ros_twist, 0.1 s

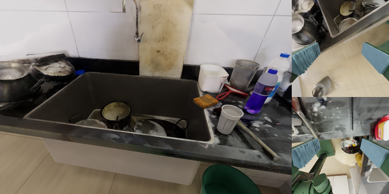R 389 -580 601, -1 0 -100, -26 -96 1, 86. L 419 466 553, 55 0 -83, -52 -78 -34, 86. Base. Camera 136 -2 760, 83 0 -56, 0 -100 1

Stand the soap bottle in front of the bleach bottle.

right_twist: {linear: {x: 0.000, y: 0.000, z: 0.000}, angular: {x: 0.00, y: 0.00, z: 0.00}}
right_gripper: {position: 0.086}
left_twist: {linear: {x: 0.000, y: 0.000, z: 0.000}, angular: {x: 0.00, y: 0.00, z: 0.00}}
left_gripper: {position: 0.086}
cmd_vel: {linear: {x: 0.051, y: 0.004}, angular: {z: 0.03}}
